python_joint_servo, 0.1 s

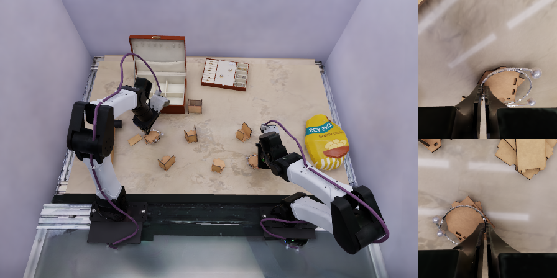R joints 28 61 22 -16 14 18, 218 -221 26, 60 5 -80, 9 -100 1, 3. L joints -10 107 68 -41 6 25, 332 246 20, 15 -13 -98, -57 -82 2, 4. Camera -193 -7 960, 47 0 -88, 3 -100 2
right.servo_j([0.485, 1.056, 0.379, -0.280, 0.243, 0.316])
right.gripper.move(0.003)
left.servo_j([-0.175, 1.864, 1.189, -0.720, 0.098, 0.430])
left.gripper.move(0.004)

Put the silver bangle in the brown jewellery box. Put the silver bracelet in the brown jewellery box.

right.servo_j([0.482, 1.020, 0.422, -0.387, 0.235, 0.317])
right.gripper.move(0.000)
left.servo_j([-0.173, 1.844, 1.231, -0.813, 0.093, 0.442])
left.gripper.move(0.000)
